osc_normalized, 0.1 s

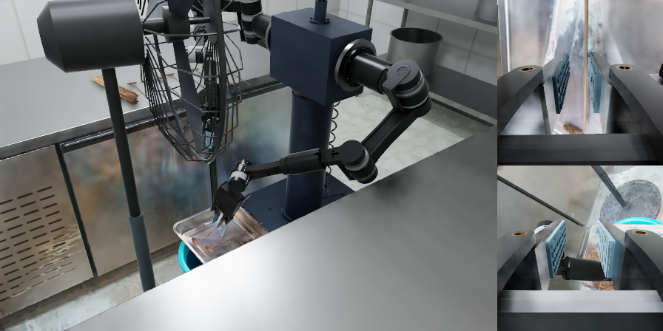R 417 -30 742, 40 68 -61, 31 -73 -61, 28. L 399 -48 365, 11 -37 -92, -30 87 -39, 17. Camera 1024 1099 1522, -46 -69 -56, -83 56 0

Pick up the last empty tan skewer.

[0.000, 0.000, 0.000, 0.000, 0.000, 0.000, 0.31, 0.003, 0.000, -0.009, 0.002, 0.000, 0.004, 0.61]
